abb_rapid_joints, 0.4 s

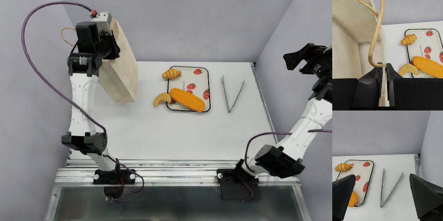R joints -41 79 107 -38 -46 1, 342 -435 481, 99 10 -13, 8 -99 -14, 87. L joints -3 95 126 -55 9 -5, 433 256 430, 89 -21 -40, -16 -98 15, 3. Camera -168 64 963, 50 -1 -87, -1 -100 1
T_ROB_R: MoveAbsJ [-40.7,79.0,107.2,-37.9,-45.7,0.9], vmax, fine, tool0;
T_ROB_R: g_MoveTo 87.0;
T_ROB_L: MoveAbsJ [-2.9,95.3,126.5,-54.6,9.3,-4.7], vmax, fine, tool0;
T_ROB_L: g_MoveTo 3.3;

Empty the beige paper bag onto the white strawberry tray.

T_ROB_L: MoveAbsJ [2.9,92.2,107.2,-42.8,9.9,5.0], vmax, fine, tool0;
T_ROB_L: g_MoveTo 0.0;
